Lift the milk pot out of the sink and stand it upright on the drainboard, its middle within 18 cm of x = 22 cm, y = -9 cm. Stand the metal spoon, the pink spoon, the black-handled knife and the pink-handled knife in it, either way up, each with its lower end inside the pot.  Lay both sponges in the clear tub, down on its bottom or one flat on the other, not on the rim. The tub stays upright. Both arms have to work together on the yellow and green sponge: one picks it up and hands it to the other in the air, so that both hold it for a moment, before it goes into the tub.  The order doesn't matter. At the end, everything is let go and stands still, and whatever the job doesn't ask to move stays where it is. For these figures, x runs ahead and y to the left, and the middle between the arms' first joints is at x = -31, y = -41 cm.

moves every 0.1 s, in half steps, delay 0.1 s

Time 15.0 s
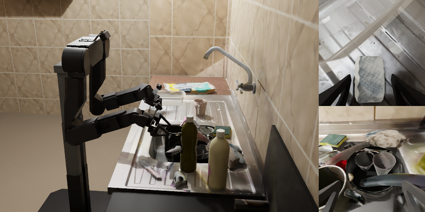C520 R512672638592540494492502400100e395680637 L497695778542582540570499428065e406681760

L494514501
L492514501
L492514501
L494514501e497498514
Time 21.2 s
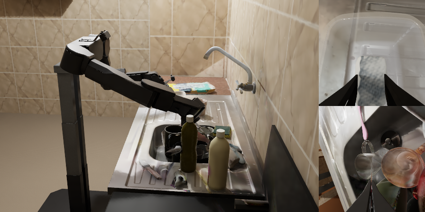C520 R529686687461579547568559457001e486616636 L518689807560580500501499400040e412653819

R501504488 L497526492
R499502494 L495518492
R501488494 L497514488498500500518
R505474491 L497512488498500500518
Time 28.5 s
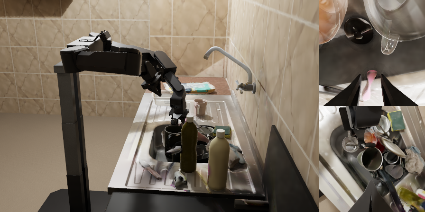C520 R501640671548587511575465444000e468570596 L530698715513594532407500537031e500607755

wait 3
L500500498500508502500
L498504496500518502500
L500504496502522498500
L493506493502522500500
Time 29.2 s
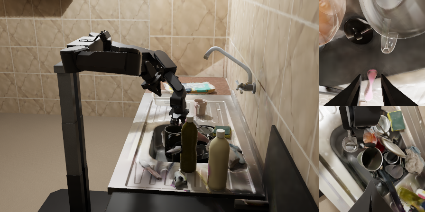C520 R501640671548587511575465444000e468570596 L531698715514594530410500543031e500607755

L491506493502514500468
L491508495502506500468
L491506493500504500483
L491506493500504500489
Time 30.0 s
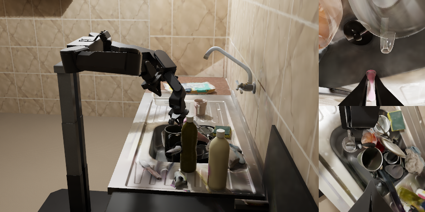C520 R501640671548587511575465444000e468570596 L530698714517594530413500550011e500606755

L482452498484502506490
L482446506473500507490
L476448521467496509490
L466452520463498512490
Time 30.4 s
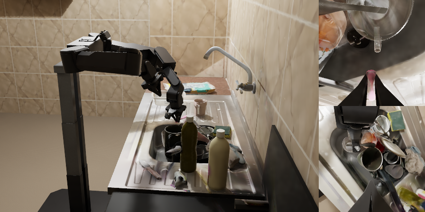C520 R501640671548587511575465444000e468570596 L526691712514597518415502552011e500602763

L459452514461500512490
L464450520461500510490
L472450525463500510490e466504604
L475450529463498512490e460508601
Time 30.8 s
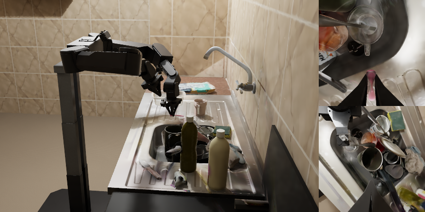C520 R501640671548587511575465444000e468570596 L518682713505599491414509551011e496600781

L483452530461496512490
L488452539465498512490
L506440544465498510490
L520432542465498510490
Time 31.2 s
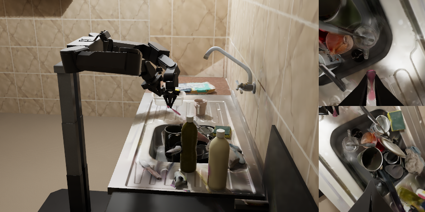C520 R501640671548587511575465444000e468570596 L514671717496593464414515549011e490599797

L531430547465494510490
L543430552465492510490
L539458544481490506490
L529490529498488500490
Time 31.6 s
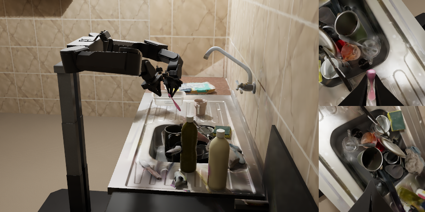C520 R501640671548587511575465444000e468570596 L517658722488580442414520546011e484598807

L509502513
L503502512
L503502512
L503502512
L505502512
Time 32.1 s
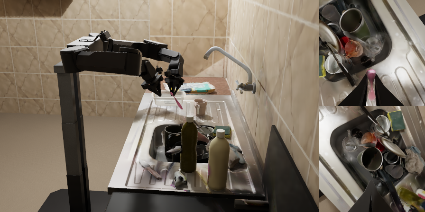C520 R501640671548587511575465444000e468570596 L519657724489580441413521544011e483597808

L505502510
L503502508
hold
hold
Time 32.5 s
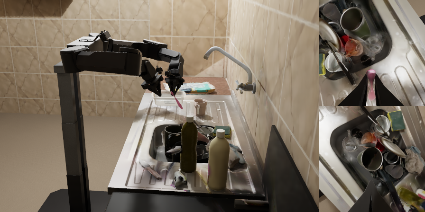C520 R501640671548587511575465444000e468570596 L519657725490580441412520543011e483597808

hold
hold
R523518506503498512532
R544538514508496523532
R567532505508506517524
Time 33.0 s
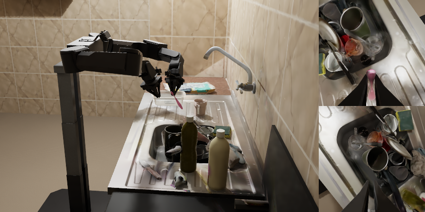C520 R500643673540590515581472448018e469571596 L519657725490580441412520543011e482597809

R573530505508508517505
R566536517510500523500
R565534512508504519500
R571534505508506519500
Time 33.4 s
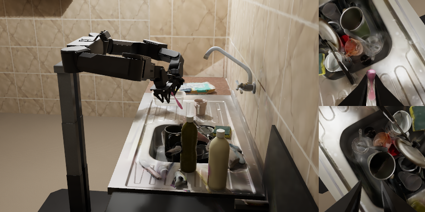C520 R509651675524595520585490448032e472576598 L519657725490580441412520543011e482597809

R570536513510502523500e527542529
R569534509508504517500e527542531
R569536509508506519500
R569536509508502523500
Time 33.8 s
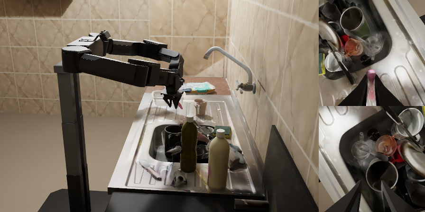C520 R518659678508596527586507450032e476584604 L519657725490580441412520543011e482597809

R569534511506504519500
R569538507506508519500
R569538509508504523500
R569536507506506519500
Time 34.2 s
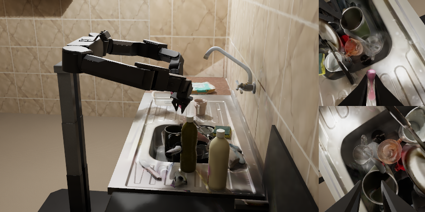C520 R527666681489594532585526454032e482590614 L519657725490580441412520543011e482597809

R556542492508508521500
R538546478511504529500
R524556481507508527500
R510550499506510519500
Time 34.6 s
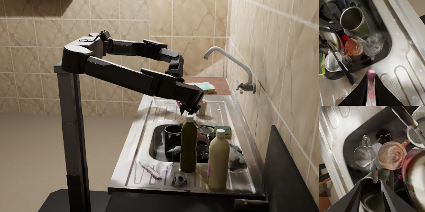C520 R532674680470588537579545458032e487601627 L519657725490580441412520543011e482597809

R497532512507504513500
R499522514505502510500
R503512510503502506500
R503512508
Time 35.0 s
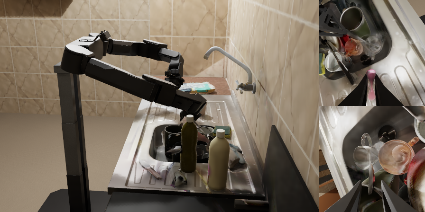C520 R531681681461583540574554459032e488609634 L519657725490580441412520543011e482597809

R501510508
R499512510
R495512511
R495514513
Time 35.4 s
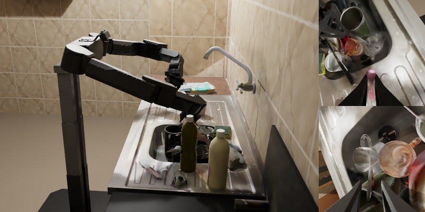C520 R530683682461582541573555459032e488611636 L519657725490580441412520543011e482597809

R493514513500500502500
R493512511
R497508508
R502502504
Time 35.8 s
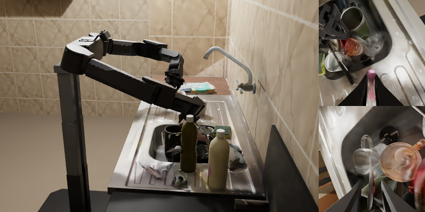C520 R529685684460582541572556459032e487612636 L519657725490580441412520543011e482597809

R504500504
R504500504
R504500504
hold
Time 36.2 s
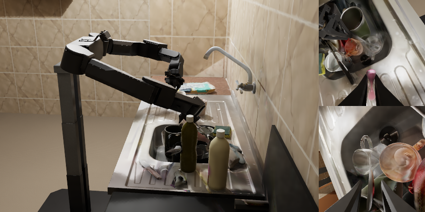C520 R529686684460582541572556459032e487613637 L519657725490580441412520543011e482597809

hold
hold
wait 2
R496502496500500500489
R491502493500500500489
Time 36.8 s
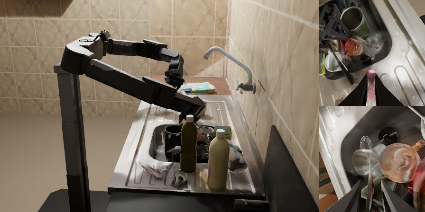C520 R530686684461582541572555458029e487613637 L519657725490580441412520543011e482597809

R489504489500500500474
R488502485500498500481
R491502489498498500494
R495502492
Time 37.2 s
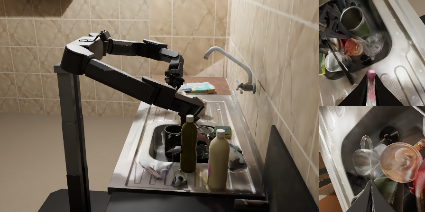C520 R529686684461582543572556459001e487612635 L519657725490580441412520543011e482597809

R495502490
R497502490
R497502490
R499502490
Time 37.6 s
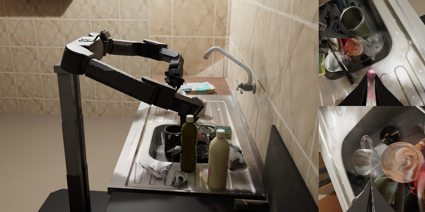C520 R528686684461582542572556459001e487612635 L519657725490580441412520543011e482597809

R499502492
R499502492
R499502494
R502502496
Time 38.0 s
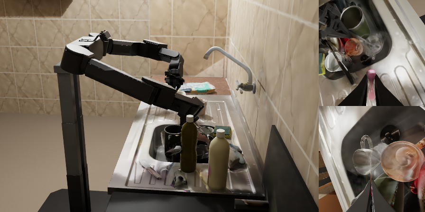C520 R528686683461582542572556459001e487612634 L519657725490580441412520543011e482597809

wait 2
R506488501
R510476503
R509454505499504494500
R507434509499506490500
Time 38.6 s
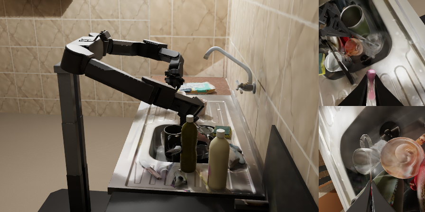C520 R528685682461583540571555456001e487610632 L519657725490580441412520543011e482597809

R493410507496500484500
R484404518496502480500
R466402524496498482500
R464406524494498482500
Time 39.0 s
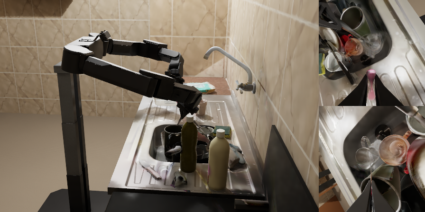C520 R529672680473589536572544447001e485598620 L519657725490580441412520543011e482597809

R454410523494500481500e479416454
R442410520494500481500
R417412510490500479500
R401416512490502477500
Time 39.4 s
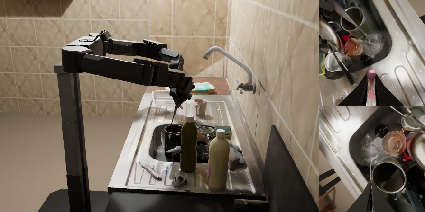C520 R522657679488595529573529437001e480583610 L519657725490580441412520543011e482597809

R387422511488500477500
R393426511488498477500e467448469
R416436504485500475500e476458480
R442444500487502473500
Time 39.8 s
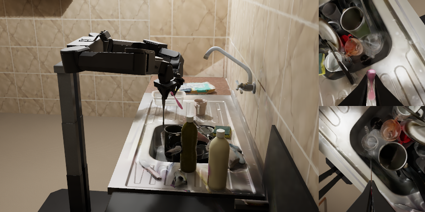C520 R505645677506598517569508428001e473570602 L519657725490580441412520543011e482597809

R474452499489502475500
R493468495490502481500
R503482494490502485500
R504484498493502487500
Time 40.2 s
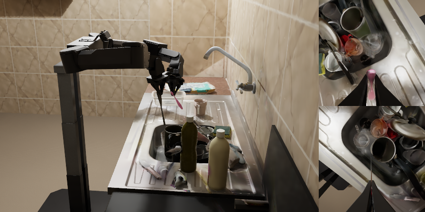C520 R502639673522597506565491424001e471565602 L519657725490580441412520543011e482597809

R499484508497498492500
R501492510497498492500
R507494505495502486500
R505498506490502485500
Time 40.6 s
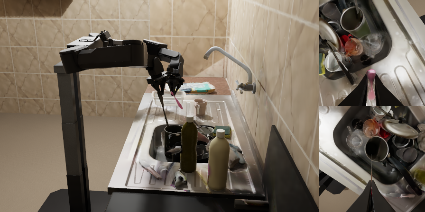C520 R503639670528596501561483422001e471563603 L519657725490580441412520543011e482597809

R503498508490500485500
R499496512495498490500
R495492515
R497488514
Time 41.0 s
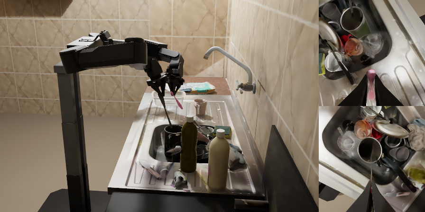C520 R504640669535593495556474422001e473562607 L519657725490580441412520543011e482597809

R499488514
R499488514
R501488514
R499492512
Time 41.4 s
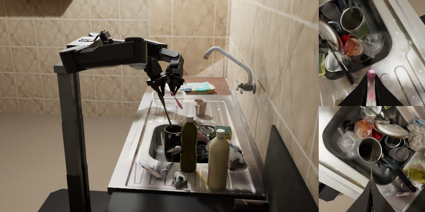C520 R504639670536593495557474422001e473562607 L519657725490580441412520543011e482597809

R501494508
R499496506
R500496504
hold
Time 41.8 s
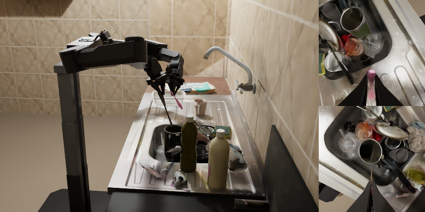C520 R504639671537593495557474422001e474561608 L519657725490580441412520543011e482597809

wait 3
R515518511496502504500
R530538521495502507500
R538562516491506509500
R530584499489508513500
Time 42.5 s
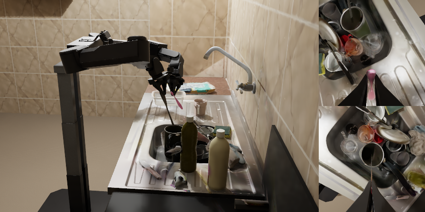C520 R507641675535593495559473424001e477562612 L519657725490580441412520543011e482597809

R519562492493506509500
R521558492493508507500e520550514
R524568496491506507500e522560520
R516566498495506509500
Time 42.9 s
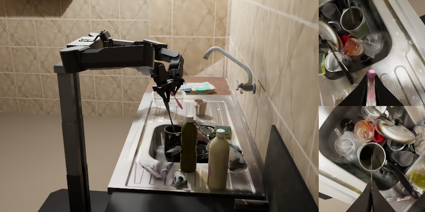C520 R511652675530595488558472424001e481569617 L519657725490580441412520543011e482597809

R516562498493506509500
R525566493491506507500
R519562494491506507500
R515568490491506509500e514562515
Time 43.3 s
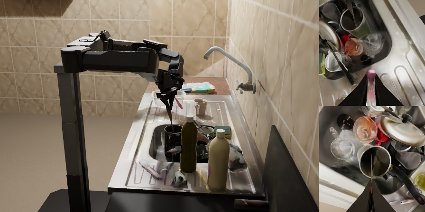C520 R514662677524596484558473423001e485577622 L519657725490580441412520543011e482597809

R523570492491506507500e512568515
R516560494497508506500
R509548493
R513542487
